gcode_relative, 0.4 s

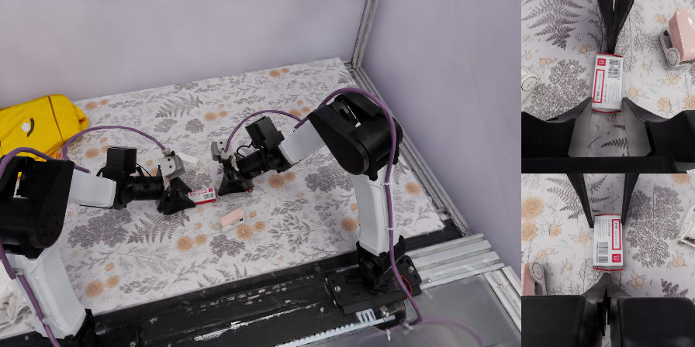R 316 -22 19, 0 90 -43, 100 -1 -2, 0. L 318 59 22, 6 -91 -42, -100 -7 1, 37. Camera -194 5 795, 56 -15 -81, -25 -97 0

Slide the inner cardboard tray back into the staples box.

T1 G91 G1 X0.1 Y-0.4 Z-0.2 A0.0 B0.0 C0.0 S0.1
T2 G91 G1 X-0.3 Y0.1 Z-0.1 A0.0 B0.0 C0.0 S34.5
